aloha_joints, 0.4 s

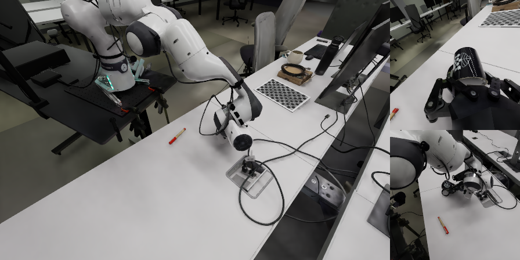R joints -7 79 5 -63 46 101 52, 599 146 38, -33 79 -52, 94 24 -24, 83. Camera 741 -531 681, -32 60 -73, 88 48 0
[-0.128, 1.375, 0.085, -1.097, 0.795, 1.757, 0.906, 0.95]

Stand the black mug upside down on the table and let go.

[0.047, 1.014, -0.019, -1.518, 0.758, 2.053, 0.988, 0.50]
